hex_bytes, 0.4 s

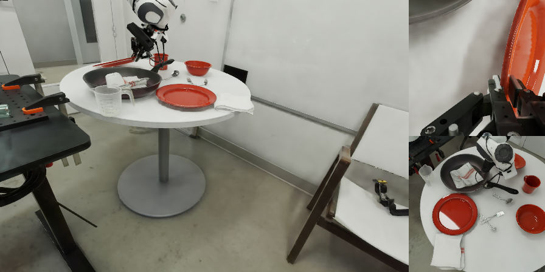R -339 261 1120, -55 81 19, -76 -58 29, 13. Camera 340, 6 53 85, 99 -11 0

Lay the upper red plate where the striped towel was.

7FF7838A39568117F5FFF
